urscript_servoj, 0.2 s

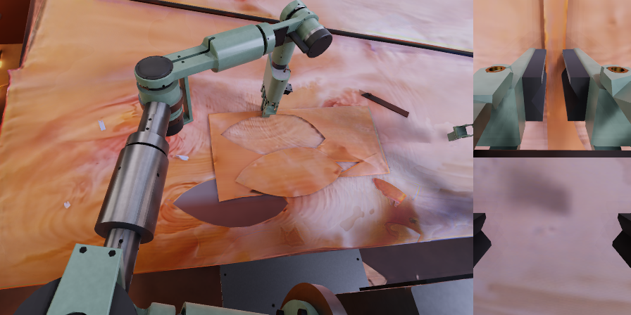R joints 116 -71 -65 -117 26 135 6, 400 -464 34, 24 -1 -97, -2 -100 1, 75. L joints 8 87 -14 -58 -79 87 23, 546 103 19, 1 2 -100, -100 1 -1, 11. Camera 38 296 755, 43 -11 -89, -11 -99 6
servoj([2.0228, -1.2373, -1.1279, -2.0463, 0.4518, 2.3564, 0.1124]) # right
rq_move(0) # right
servoj([0.1474, 1.5154, -0.2415, -1.0208, -1.3752, 1.5215, 0.4049]) # left
rq_move(218) # left

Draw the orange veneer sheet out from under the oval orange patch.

servoj([0.1501, 1.5085, -0.2387, -1.0449, -1.3677, 1.5179, 0.3866]) # left
rq_move(228) # left
